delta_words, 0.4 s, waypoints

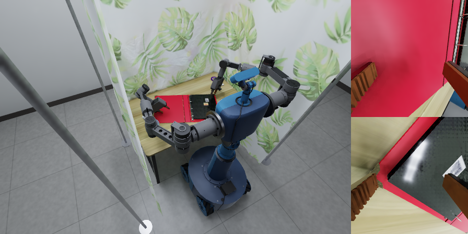R 347 1118 1187, -23 94 -27, -62 -35 -70, 68. L -85 1125 988, 63 76 17, 77 -64 3, 68. Camera 1166, 0 78 63, 100 0 0

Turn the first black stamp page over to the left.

R left 2 down 3 near 3 tipaway 0 L right 0 open 1
